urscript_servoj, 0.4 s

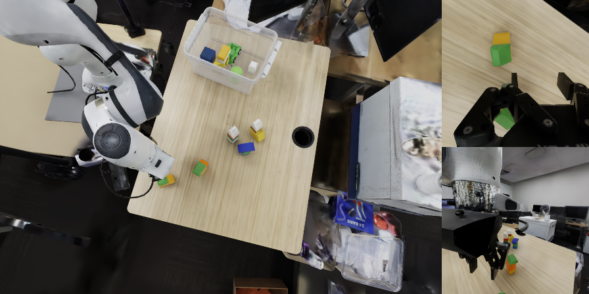R joints -4 -3 -47 -137 0 134 -73, 309 -370 125, 0 2 -100, -40 92 2, 60. Camera 531 -458 876, -3 22 -98, 99 12 0
servoj([-0.0653, -0.0587, -0.8156, -2.3965, -0.0028, 2.3374, -1.2735])
rq_move(80)

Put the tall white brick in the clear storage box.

servoj([-0.0952, 0.0810, -0.8316, -2.3000, 0.1180, 2.3555, -1.4555])
rq_move(79)
